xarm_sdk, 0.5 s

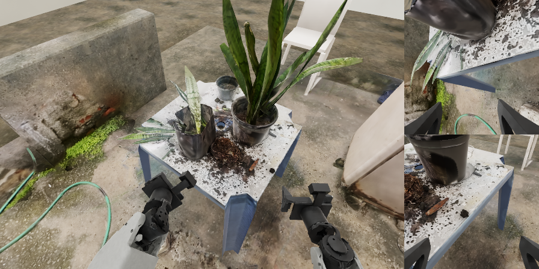R 441 -245 133, 94 -2 -35, -2 -100 0, 89. L 456 176 155, 81 -1 -58, -48 -58 -66, 57. Base. Camera 157 60 743, 65 1 -76, 1 -100 0
right.set_servo_cartesian([441.1, -245.3, 132.6, 179.7, -69.3, -1.0])
right.set_gripper_position(844)
left.set_servo_cartesian([455.9, 175.5, 154.8, -131.6, -28.5, -68.0])
left.set_gripper_position(541)
base.move(0.0, 0.0, 0.0)

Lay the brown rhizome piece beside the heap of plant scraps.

left.set_servo_cartesian([454.9, 144.2, 158.6, -133.3, -14.1, -79.0])
left.set_gripper_position(419)
